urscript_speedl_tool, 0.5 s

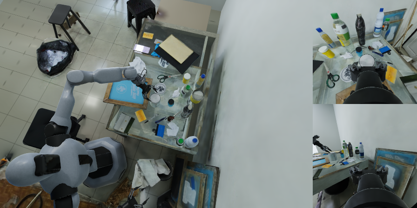R -72 1258 -238, 80 26 54, 57 0 -82, 90. L -16 1302 450, 56 74 -36, -54 0 -84, 90. Camera 1441, 0 96 29, 100 0 0

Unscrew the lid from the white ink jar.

speedl(in_tool([0.000, 0.000, 0.000, 0.00, 0.00, 0.00]), a=5) # right
rq_move(0) # right
speedl(in_tool([0.001, 0.000, 0.039, 0.00, 0.00, 0.00]), a=5) # left
rq_move(0) # left
